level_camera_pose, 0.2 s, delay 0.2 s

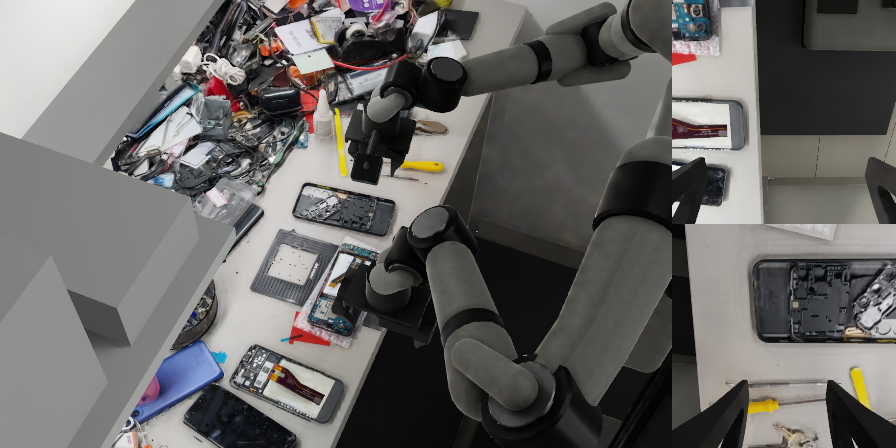R 71 1107 949, 1 100 -2, -96 2 27, 44. L 70 1055 613, 3 100 0, 93 -2 -38, 89. Camera 1217, 0 80 60, 100 0 0
R518777487501600498404502527044 L517764403503600500593498462089

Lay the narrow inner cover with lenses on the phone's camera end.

R501782487499600499433500574044
